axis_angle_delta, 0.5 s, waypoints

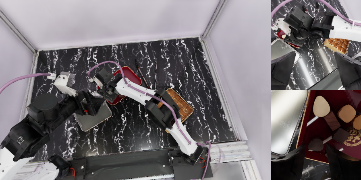R 356 63 33, 23 32 -92, 81 -59 0, 47. L 234 105 331, 74 -54 -40, -41 -83 37, 87. Camera -19 -45 915, 41 -3 -91, -9 -100 -1

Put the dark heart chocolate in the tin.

right position: 0.0 0.0 -0.5; rotation: 0.68 -0.72 -0.14 0.2; gripper: 4.6
left position: 0.0 0.0 0.0
